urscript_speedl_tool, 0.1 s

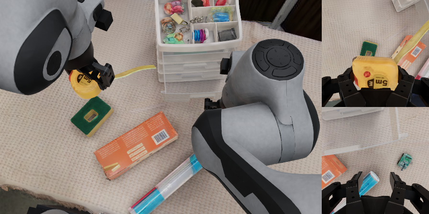R 163 681 218, 1 100 7, 100 -1 -10, 50. L -159 577 272, 0 100 1, 91 0 -41, 69. Camera 843, 0 94 33, 100 0 0

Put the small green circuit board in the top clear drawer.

speedl(in_tool([0.010, 0.096, 0.025, -0.02, -0.08, 0.37]), a=5) # right
rq_move(95) # right
speedl(in_tool([0.052, 0.121, 0.000, 0.01, 0.00, -0.18]), a=5) # left
rq_move(166) # left
